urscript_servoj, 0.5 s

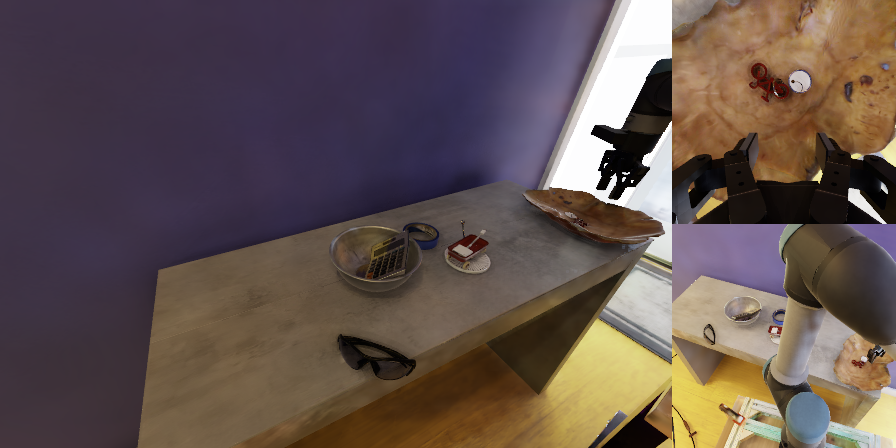R joints -227 -81 131 -140 -90 -96, 385 -211 110, 0 1 -100, 76 -65 -1, 50. Camera 120 759 452, 75 -39 -54, -47 -88 -2
servoj([-3.9570, -1.4068, 2.2849, -2.4437, -1.5644, -1.6804])
rq_move(105)

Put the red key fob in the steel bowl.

servoj([-3.9026, -1.3066, 2.3413, -2.5476, -1.4918, -2.3276])
rq_move(130)
